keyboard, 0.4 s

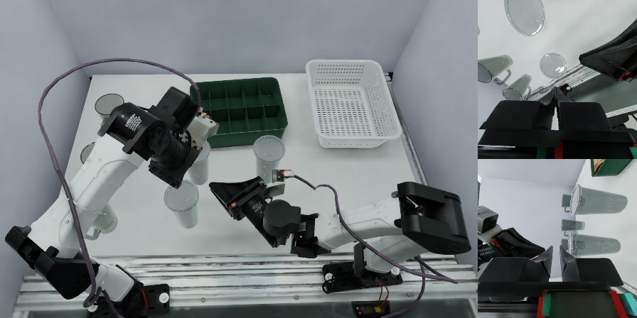R -49 708 373, -61 3 79, 9 100 3, 16. L -133 663 361, 17 95 26, 83 1 -56, 1. Camera 928, 0 84 54, 100 -1 0

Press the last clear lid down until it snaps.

R> d11 r2 s3 x1
